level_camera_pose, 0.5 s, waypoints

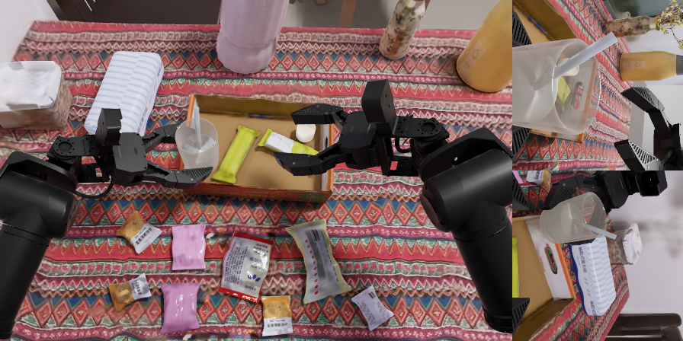R 59 687 384, -84 46 28, 37 11 92, 88. L -89 749 380, 88 38 27, 30 0 -95, 71. Camera 877, 1 91 42, 100 -1 0
R515672346416546528537511592088 L478687345588538527530500405071

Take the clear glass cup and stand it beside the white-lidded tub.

R522671350445568548578520560053 L444688345569539562567500426030
